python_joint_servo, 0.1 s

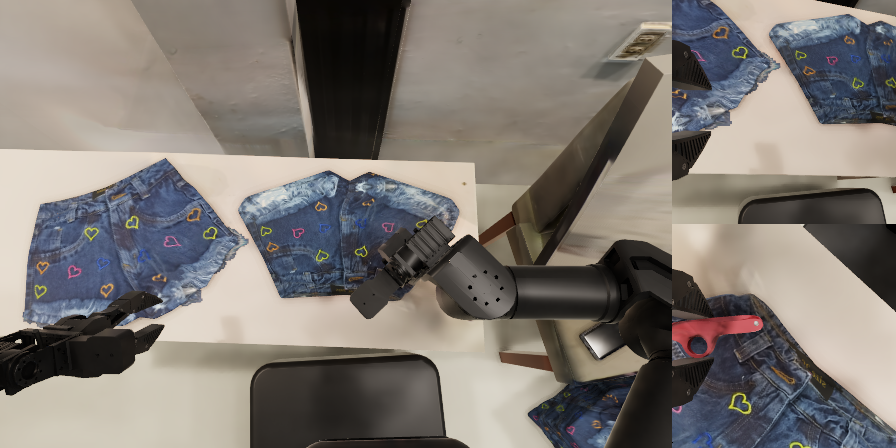R joints -67 -46 88 -132 27 47 93, 351 -105 67, 5 -6 -100, 76 65 0, 37. L joints -6 154 -49 -139 39 -22 -9, 263 341 172, 33 -27 -91, -94 0 -34, 39. Camera 215 27 913, 26 -1 -97, -4 -100 0
right.servo_j([-1.176, -0.808, 1.542, -2.296, 0.467, 0.818, 1.622])
right.gripper.move(0.037)
left.servo_j([-0.101, 2.691, -0.861, -2.431, 0.677, -0.381, -0.149])
left.gripper.move(0.039)

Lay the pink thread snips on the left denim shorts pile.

right.servo_j([-1.151, -0.755, 1.483, -2.096, 0.353, 0.636, 1.538])
right.gripper.move(0.000)
left.gripper.move(0.040)
